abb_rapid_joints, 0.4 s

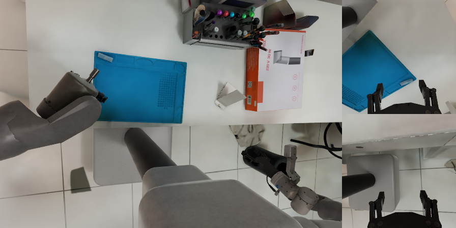R joints 6 106 -109 -116 83 -34 1, 44 -405 141, 41 20 -89, 1 -98 -21, 72. L joints -109 71 128 -128 58 -58 -37, 289 235 254, 8 -7 -99, 59 80 -1, 72. Camera 294 207 892, -11 -31 -94, 5 -95 31
T_ROB_R: MoveAbsJ [6.3,105.7,-109.5,-116.2,82.9,-34.3,1.1], vmax, fine, tool0;
T_ROB_R: g_MoveTo 71.7;
T_ROB_L: MoveAbsJ [-108.9,71.0,127.6,-127.8,58.0,-58.2,-37.2], vmax, fine, tool0;
T_ROB_L: g_MoveTo 71.7;

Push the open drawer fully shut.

Stop;
